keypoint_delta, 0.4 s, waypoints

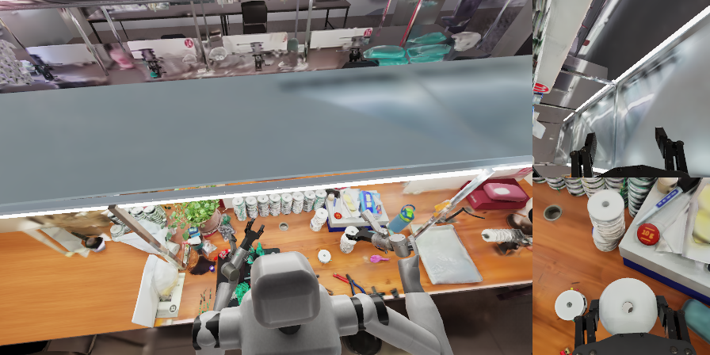R 412 1061 499, -39 71 58, 84 3 54, 66. L -68 997 520, 49 -30 82, -57 -82 4, 71. Camera 1267, -2 77 63, 100 3 0

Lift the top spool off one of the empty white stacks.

R389546543447412497408462493 L500500500498496500503504500
